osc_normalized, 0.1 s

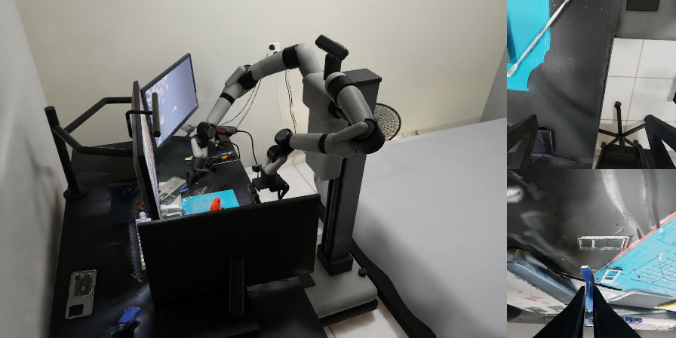R 531 -131 38, 44 21 -87, -41 91 1, 6. L 310 187 135, 1 1 -100, -100 -3 -1, 89. Camera 765 1258 1070, -29 -77 -56, -94 35 0

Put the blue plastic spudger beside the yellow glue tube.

[-0.076, -0.240, 0.024, -0.005, 0.006, -0.160, 1.00, 0.000, 0.000, 0.000, 0.000, 0.000, 0.000, -0.99]
